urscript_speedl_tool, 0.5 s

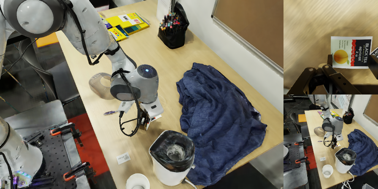R 21 853 515, 0 100 -1, 31 1 95, 64. Camera 904, 0 78 63, 100 0 0

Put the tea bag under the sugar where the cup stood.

speedl(in_tool([-0.037, 0.136, 0.006, -0.01, -0.01, -0.58]), a=5)
rq_move(102)
